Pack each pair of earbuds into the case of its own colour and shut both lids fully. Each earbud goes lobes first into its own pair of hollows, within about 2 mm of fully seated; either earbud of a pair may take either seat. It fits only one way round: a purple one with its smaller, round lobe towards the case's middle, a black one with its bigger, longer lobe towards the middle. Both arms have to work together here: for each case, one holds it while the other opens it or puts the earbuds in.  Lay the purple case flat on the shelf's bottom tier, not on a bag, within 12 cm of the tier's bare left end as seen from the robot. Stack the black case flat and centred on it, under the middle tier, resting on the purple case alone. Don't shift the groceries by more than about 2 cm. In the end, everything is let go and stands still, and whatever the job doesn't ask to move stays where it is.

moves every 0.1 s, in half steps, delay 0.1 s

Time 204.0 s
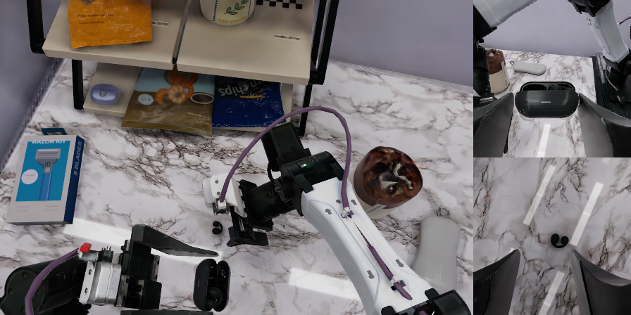C567 R495679293421558481479504598058 L493637262596474493493503400069

R503540512500496494500
R503540512500496494500
R503542512500496494500
R506538507500496494500
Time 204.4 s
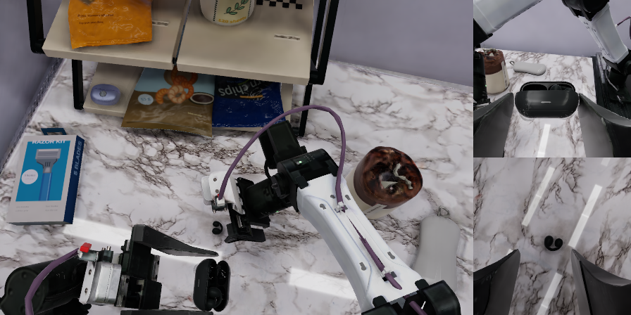C567 R493681295420557480478503598058 L493637262596474493493503400069

R509534504500496494500
R511528501500498492500
R511526501500498492500
R511526501500498492500
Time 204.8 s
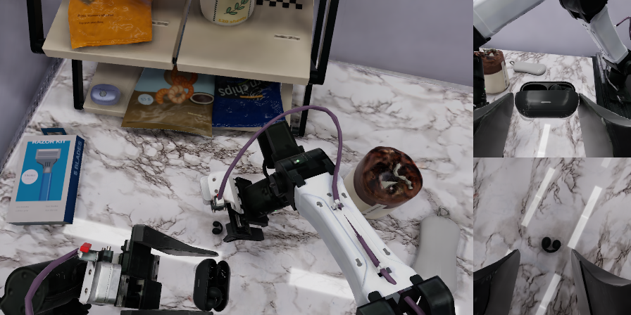C567 R493682295420557480477502597058 L493637262596474493493503400069

R513526501500498492500
R512526499498498492500
R512524497498500492500
R512516497498500492500
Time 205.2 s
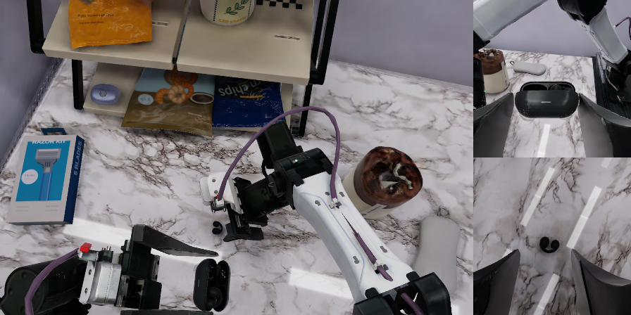C567 R493684295420557479476502597058 L493637262596474493493503400069

R512508499498502492500
R510504497498502494500
R506502500
R504500501
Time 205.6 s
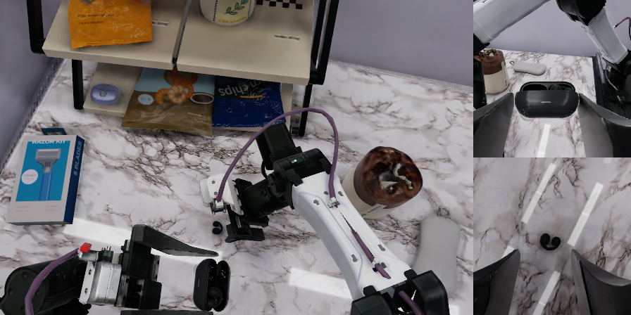C567 R494685295422559479476502597058 L493637262596474493493503400069

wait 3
R495506497
R490514494500498500500
R488520493
R488526493
R488528493
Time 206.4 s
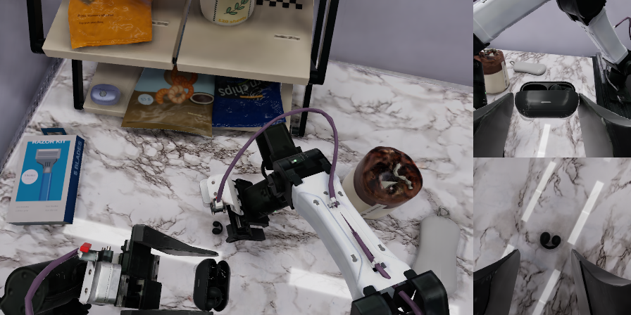C567 R494686295422559479476502597058 L493637262596474493493503400069

R488532495
R489534497
R491530498
R491532498
